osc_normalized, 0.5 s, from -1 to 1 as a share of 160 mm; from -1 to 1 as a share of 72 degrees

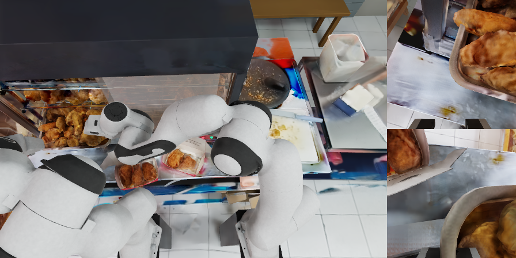R 356 358 221, 16 36 -92, 0 93 37, 10. L 259 641 281, 29 -6 -95, 29 -95 14, 23. Camera -82 33 1100, 46 -2 -89, -4 -100 1

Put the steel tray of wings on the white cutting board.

[0.000, 0.000, 0.000, 0.000, 0.000, 0.000, 1.00, 0.157, 0.059, -0.135, -0.248, -0.118, -0.101, 0.37]
